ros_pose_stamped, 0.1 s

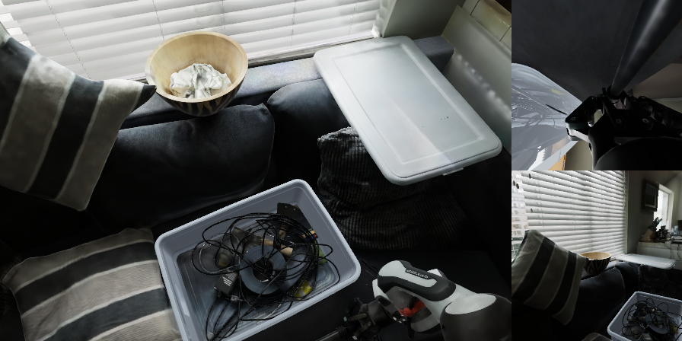R 179 -296 32, -6 71 -70, -100 -7 1, 33. Camera 137 4 1179, 51 -16 -85, -31 -95 0
pose: {position: {x: 0.1790, y: -0.2963, z: 0.0323}, orientation: {x: -0.672, y: 0.631, z: 0.287, w: 0.260}}
gripper: {position: 0.0333}

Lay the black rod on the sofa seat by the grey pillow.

pose: {position: {x: 0.1797, y: -0.2761, z: 0.0185}, orientation: {x: -0.668, y: 0.635, z: 0.287, w: 0.260}}
gripper: {position: 0.0000}
